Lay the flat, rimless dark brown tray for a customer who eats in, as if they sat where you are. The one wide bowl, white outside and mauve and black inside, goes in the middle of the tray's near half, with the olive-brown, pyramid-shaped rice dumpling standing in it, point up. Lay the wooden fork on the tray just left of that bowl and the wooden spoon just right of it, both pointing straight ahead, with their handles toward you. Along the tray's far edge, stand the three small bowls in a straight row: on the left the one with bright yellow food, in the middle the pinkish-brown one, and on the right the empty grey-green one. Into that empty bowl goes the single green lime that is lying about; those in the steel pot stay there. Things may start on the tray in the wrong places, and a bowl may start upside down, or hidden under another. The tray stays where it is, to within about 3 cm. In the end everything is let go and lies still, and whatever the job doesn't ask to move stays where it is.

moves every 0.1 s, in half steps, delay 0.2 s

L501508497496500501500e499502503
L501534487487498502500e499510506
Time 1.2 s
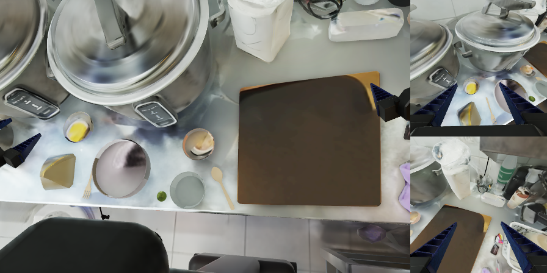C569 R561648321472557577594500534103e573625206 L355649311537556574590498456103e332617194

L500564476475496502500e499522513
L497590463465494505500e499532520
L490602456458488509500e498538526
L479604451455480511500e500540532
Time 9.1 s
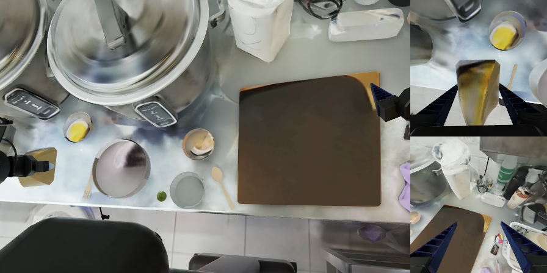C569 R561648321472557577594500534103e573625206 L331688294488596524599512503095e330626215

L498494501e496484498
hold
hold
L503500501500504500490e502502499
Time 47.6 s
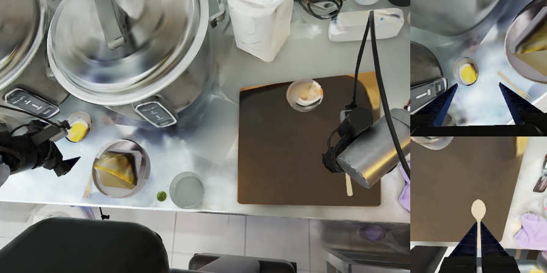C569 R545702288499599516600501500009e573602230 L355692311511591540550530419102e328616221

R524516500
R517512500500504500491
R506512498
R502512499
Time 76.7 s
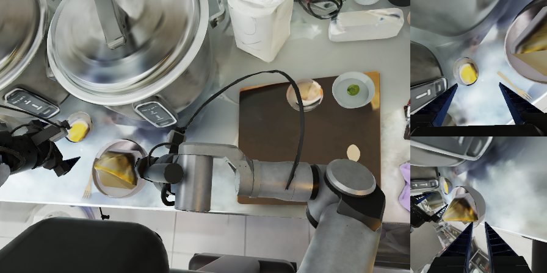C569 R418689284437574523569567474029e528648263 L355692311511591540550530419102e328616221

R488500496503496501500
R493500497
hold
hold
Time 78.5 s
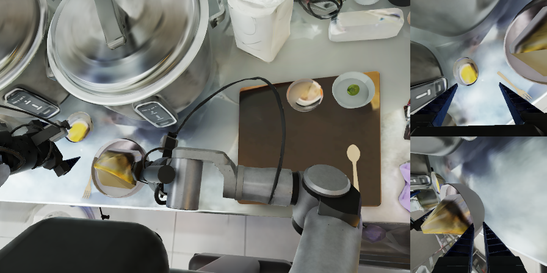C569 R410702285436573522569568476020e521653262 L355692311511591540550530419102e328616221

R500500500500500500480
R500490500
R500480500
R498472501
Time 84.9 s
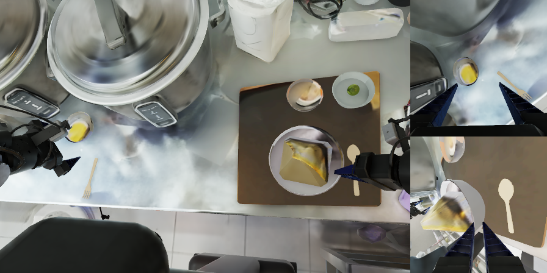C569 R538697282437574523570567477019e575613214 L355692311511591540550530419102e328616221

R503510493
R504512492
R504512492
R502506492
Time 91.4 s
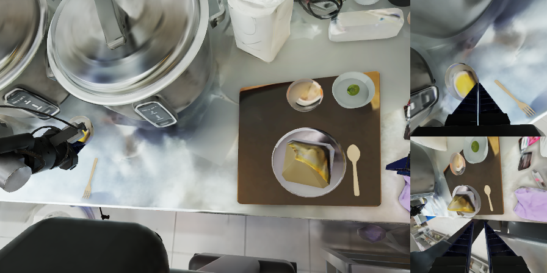C569 R558668278453585522582552474026e574595207 L361701311511591540550530419005e329622224

L509494484
L509494484
L507496486
L507496488
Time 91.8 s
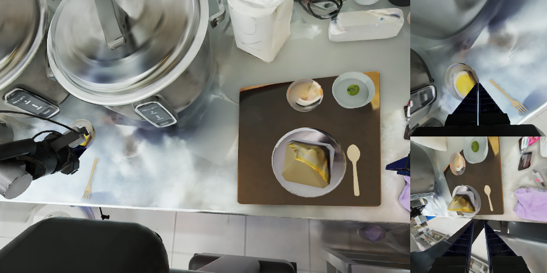C569 R558668278453585522582552474026e574595207 L363700307511591540550530418005e328621222

L505496489
L503496491
L504496492
L504496492
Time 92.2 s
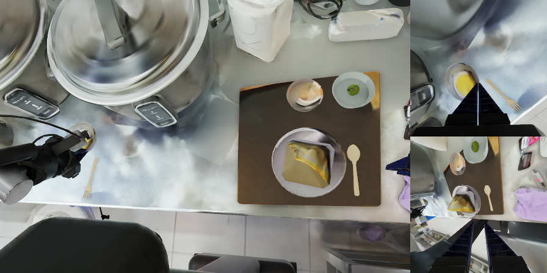C569 R558668278453585522582552474026e574595207 L364699305511591540550530418005e328621221

L504496492
L503498493
L503498493
L503496493
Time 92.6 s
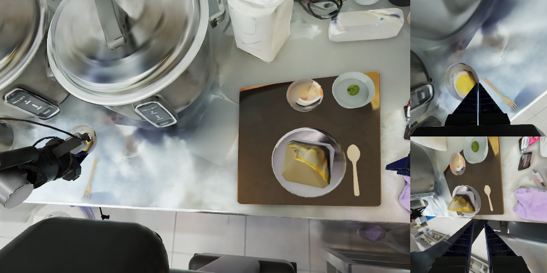C569 R558668278453585522582552474026e574595207 L365699304511591540549530418005e328620220

L504496492
L506496494
L504498492
L504498492
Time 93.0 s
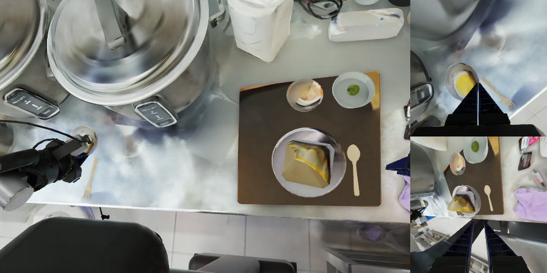C569 R558668278453585522582552474026e574595207 L366699302510591540549530418005e328620219

L504498492
L503498498
hold
hold
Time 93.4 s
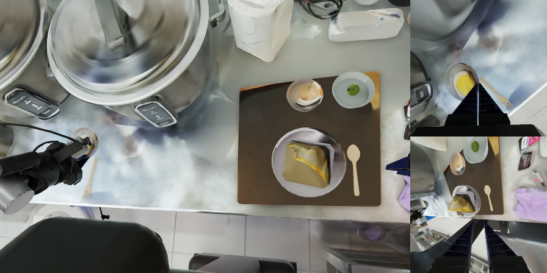C569 R558668278453585522582552474026e574595207 L367698301510591540549530418005e328621218

hold
L508500497499502498496e502506499
L530502491496508498496e503522505
L563502482492520496496e508540516
L596500474489532495496e515554529
L619496465488544493496e522566543
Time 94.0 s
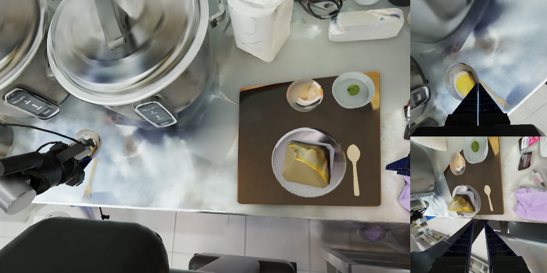C569 R558668278453585522582552474026e574595207 L376699298515593534542525413005e330627221

L636488459488556493496e532570558
L638478450491566497496e541568571
L632470445494574499496e548560581
L616466443498576504496e554548587
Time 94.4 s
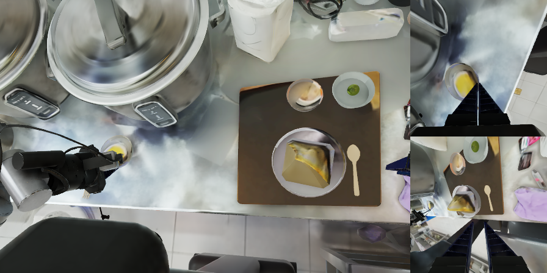C569 R558668278453585522582552474026e574595207 L399698289527594519508517402005e336638231

L592464447502572506496e555536586
L568466454504566507496e552522573
L544474465506552508496e541512557
L525484480503530505496e526506535
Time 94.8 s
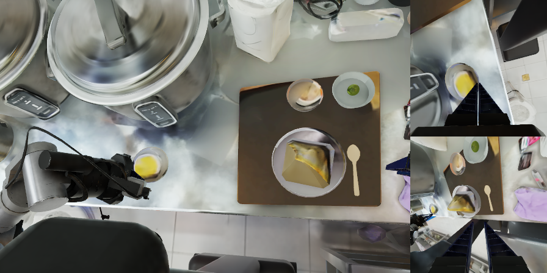C569 R558668278453585522582552474026e574595207 L420690277528596502454515413005e346646246

L510494493501512502496e512502514
hold
hold
hold
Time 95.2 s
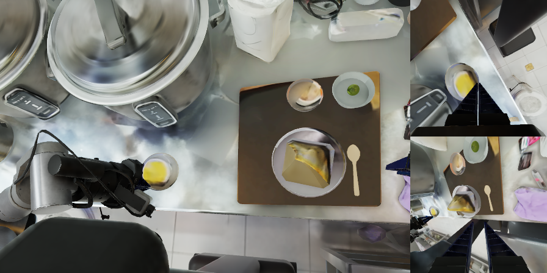C569 R558668278453585522582552474026e574595207 L422689275527596501446516417005e350648252

hold
L507500503e502502503
L522502514499496496496e511504512
L542504530496492491496e522506521
L562504545494490487496e535506534
L580504557493488486496e547506545
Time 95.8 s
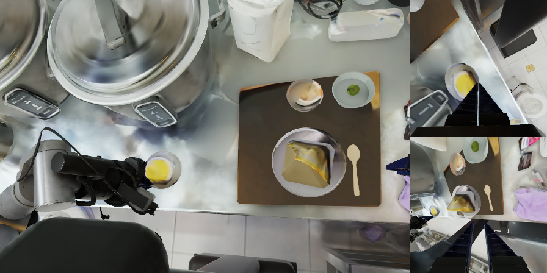C569 R558668278453585522582552474026e574595207 L426689278530595500448516416005e353648255

L594506564493486486496e557502553
L604510568493484486496e565496557
L610512570493484490496e574490559
L613514571496486493496e585482561
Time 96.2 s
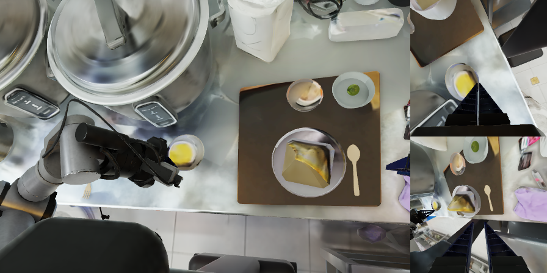C569 R558668278453585522582552474026e574595207 L446691291540591499459517411005e364648264

L614516568499488496496e589476556
L606518568502486499496e590468550
L598518566504486502496e591462545
L588518566509488506496e591458538
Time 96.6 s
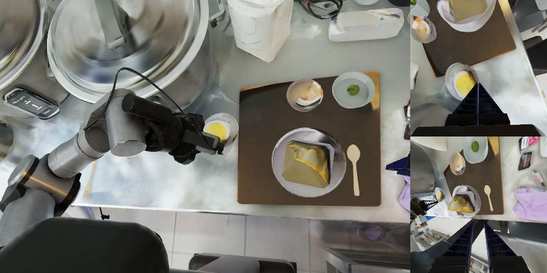C569 R558668278453585522582552474026e574595207 L469694305544590502468517407005e382644275

L575516565513490508496e585458529
L561510562514490507496e577458521
L548504557514490507496e565462514
L536500550514492507496e553468507
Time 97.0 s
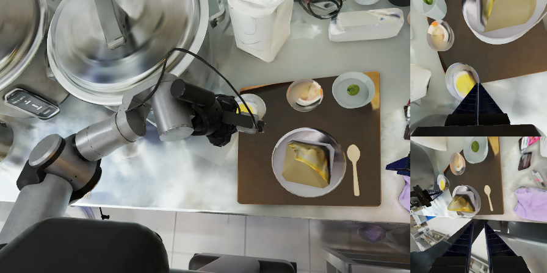C569 R558668278453585522582552474026e574595207 L487697319539591513475524406005e400636282

L526498538512494504496e539476505
L514498524507496503496e521486503
L505500511e510494500
L501500504
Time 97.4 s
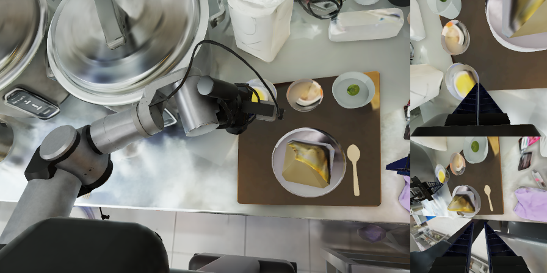C569 R558668278453585522582552474026e574595207 L492697325536591521478530407005e407631283

hold
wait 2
L501506497
L501514494
L500514493
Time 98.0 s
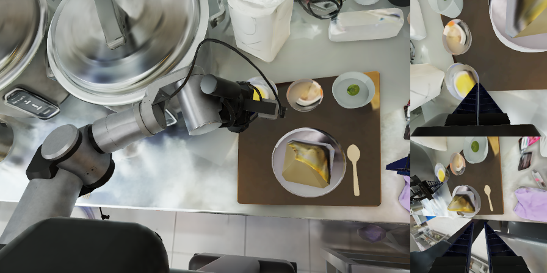C569 R558668278453585522582552474026e574595207 L492697325536591521478530407004e408631283

L501514494
L502514499
L499514498
L499508498500500500518
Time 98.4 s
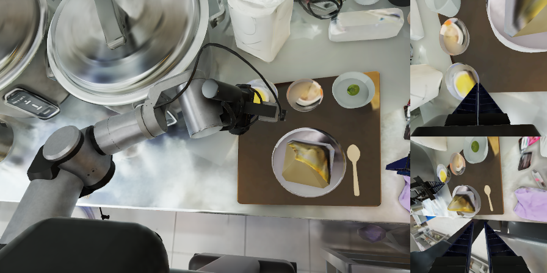C569 R558668278453585522582552474026e574595207 L492700325536591521478530407004e408632283

L500504500500500500518e498492504
L502502499500500500513e498492504
L495500503
L497500502
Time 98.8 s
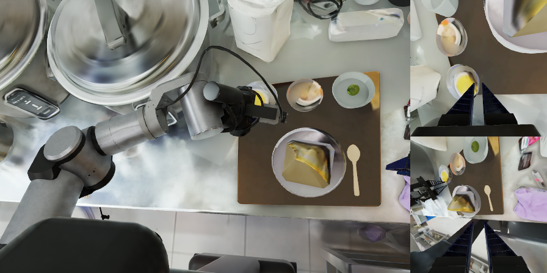C569 R558668278453585522582552474026e574595207 L493701324536591521477530407021e408632283

hold
hold
L493490497
L489478495
L495482496
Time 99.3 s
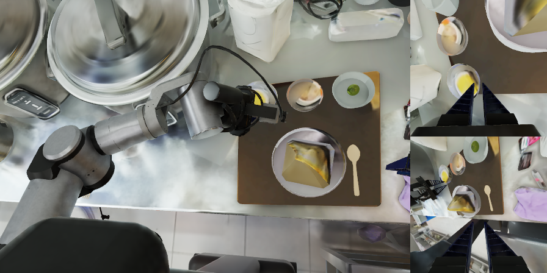C569 R558668278453585522582552474026e574595207 L491699324535591521478530407021e407631283

L498482497
L492478496
L496482498
L501492497
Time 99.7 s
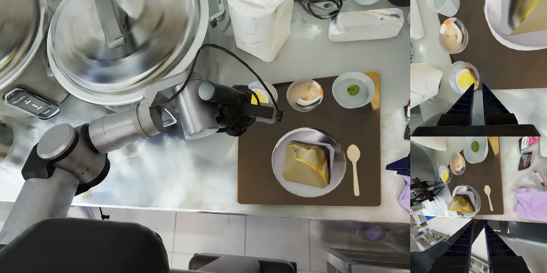C569 R558668278453585522582552474026e574595207 L490696324536591521478530407021e405630284

hold
hold
hold
hold
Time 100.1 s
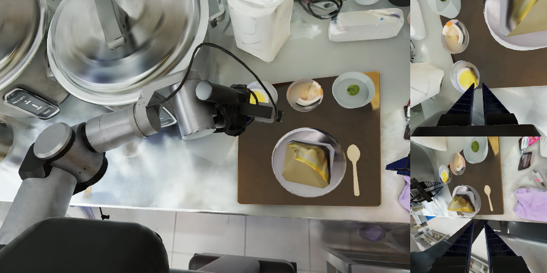C569 R558668278453585522582552474026e574595207 L490695323536591521478530407021e404630284

L493500497e493500500
L476504490496500501500e478504500
L452510475491502504500e458510499
L430512461487502506500e440516497
L411514447486504507500e425518493
L392516433485504510500e411518486
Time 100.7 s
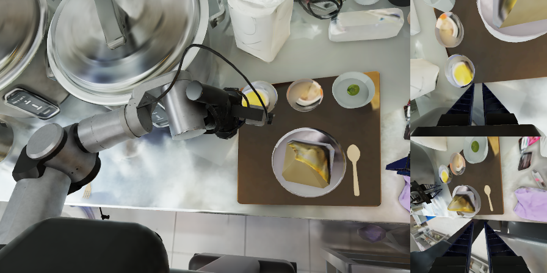C569 R558668278453585522582552474026e574595207 L478697317533593515476523406021e394631283

L378514423487506513500e403516478
L370512412487508516500e401512471
L363508402485508517500e400506463
L363504397486508519500e404500458
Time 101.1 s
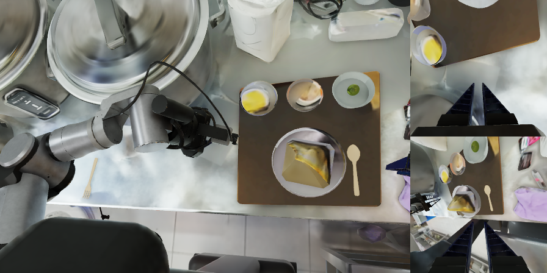C569 R558668278453585522582552474026e574595207 L451699301522597504471511405021e375633279

L366500398490510521500e411496454
L375498401490512521500e421492454
L390494408491512518500e433488458
L407492423494510516500e447488464
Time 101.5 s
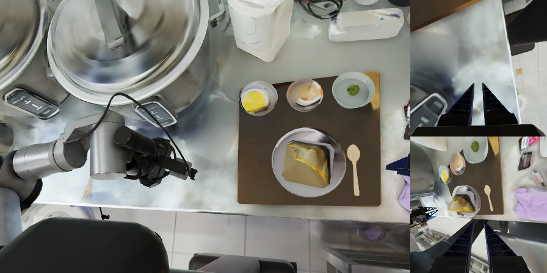C569 R558668278453585522582552474026e574595207 L427700283509600496465499406021e360633272

L431492441495508513500e464490471
L461496464496506508500e480494485
L485498486e494498494
L497500495
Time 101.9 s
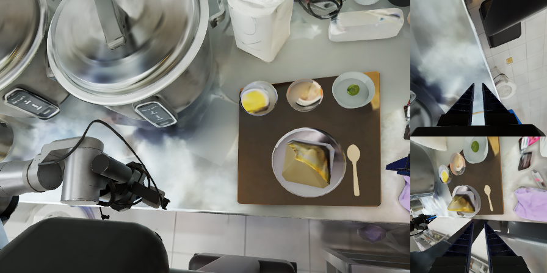C569 R558668278453585522582552474026e574595207 L412698271499600492460492409021e351631266

hold
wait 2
L485506506498482501500e489496491
L440518526493436504500e458482463
L379526550490384509500e430460432
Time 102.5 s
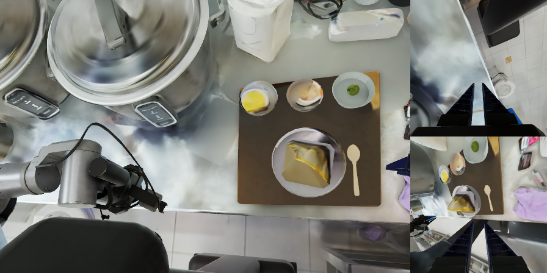C569 R558668278453585522582552474026e574595207 L408699272499600490471491405021e346627261

L325522565491352516500e422438413
L297508567501350519500e433422412
L307492558509374520500e453424428
L368486536507422514500e476448458
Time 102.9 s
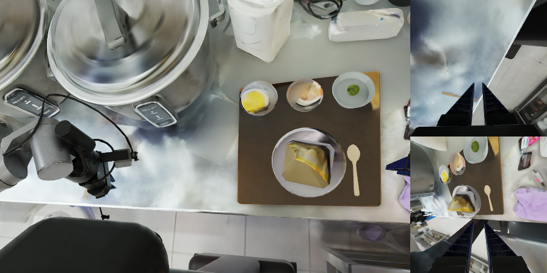C569 R558668278453585522582552474026e574595207 L378702283501599487557489418021e336620250

L444492514503468505500e492478484
L489500502501492502500
hold
hold
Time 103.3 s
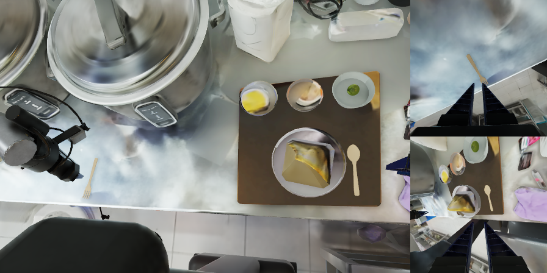C569 R558668278453585522582552474026e574595207 L361700288498600490582496443021e332612243

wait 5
L502512499500488500500
L501524497501474502500
L498518497498482501500
L498518497498482501500
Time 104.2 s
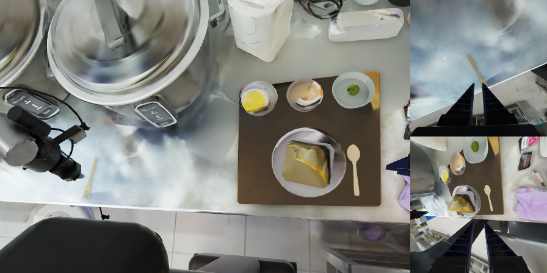C569 R558668278453585522582552474026e574595207 L361703288498600491587497451021e332613243

L499524498501472502500
L499520496501480502500
L498522494499480503500
L499526496499474503500
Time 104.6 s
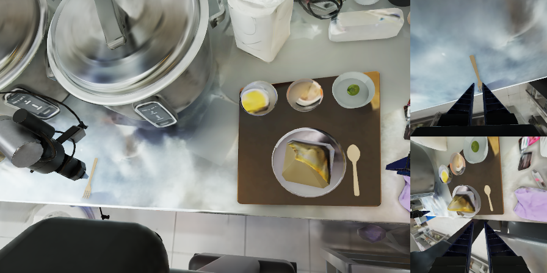C569 R558668278453585522582552474026e574595207 L361707287498600491594498465021e332616243

L498520494498480501500
L498518497500484500500
L498520497500484500500
L498516497498490501500
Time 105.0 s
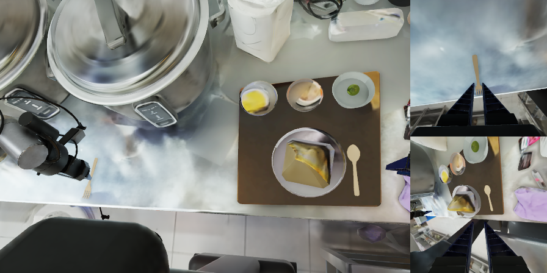C569 R558668278453585522582552474026e574595207 L361710287499600491598499478021e332618243

L498514497
L499516498
L499512498
L499504498500498500479
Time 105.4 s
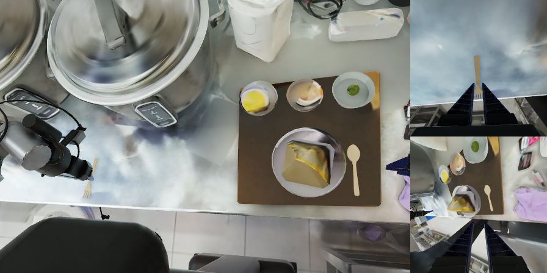C569 R558668278453585522582552474026e574595207 L361713287499600490598499482021e332619243

L499502498500498500479
L496502498500500500491
L496502498500500500492
L498502497500500500492
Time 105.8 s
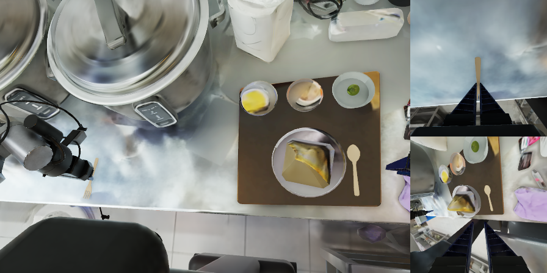C569 R558668278453585522582552474026e574595207 L361714287499600491598499483009e332620243

L498490497
L496478498
L498476501
L498474501
L499470503
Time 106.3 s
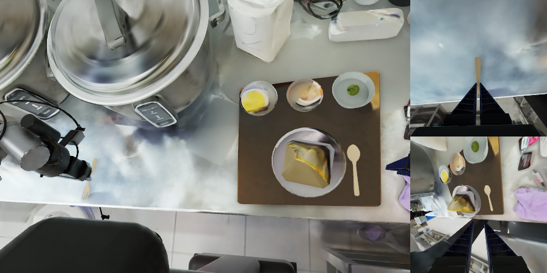C569 R558668278453585522582552474026e574595207 L360711286499600490598499483009e332618242

L498474504
L499488503
L501496502
hold
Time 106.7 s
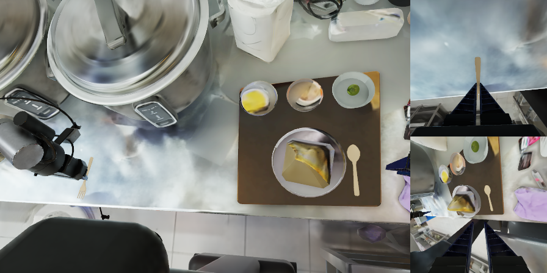C569 R558668278453585522582552474026e574595207 L360707286499600490598499483009e332615242

hold
L516498499499510498492e502502506
L558498492498536494492e507510517
L607496480498570487492e515516533
L640488464500596483492e523518545
